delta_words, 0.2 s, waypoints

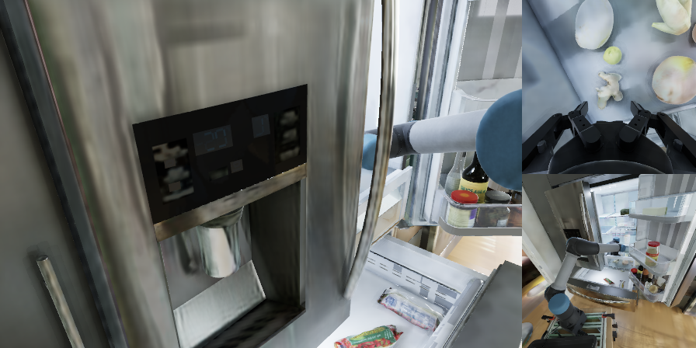R 149 549 820, -10 99 -9, 92 12 37, 85. Camera 617, -2 43 90, 100 5 0

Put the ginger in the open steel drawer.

R right 1 down 5 tipaway 0 open 1
